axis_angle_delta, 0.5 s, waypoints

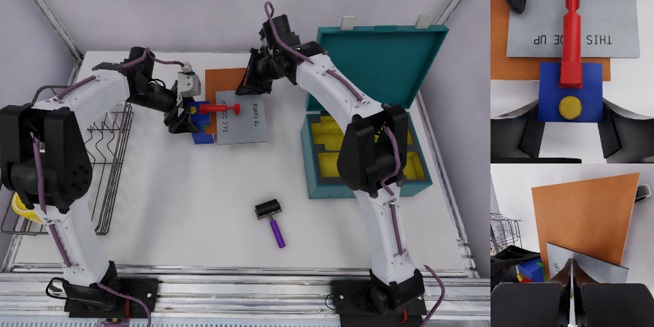R 515 19 110, 40 59 -70, 6 -78 -62, 0. L 433 134 87, 8 -82 -56, -100 -9 0, 60. Camera -1 0 728, 43 0 -90, 1 -100 0

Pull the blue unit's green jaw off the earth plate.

right position: -0.2 -0.6 -1.8; rotation: -0.84 0.52 -0.18 2.9
left position: -0.2 1.8 0.1; rotation: 0.57 0.82 -0.02 1.3; gripper: 4.0
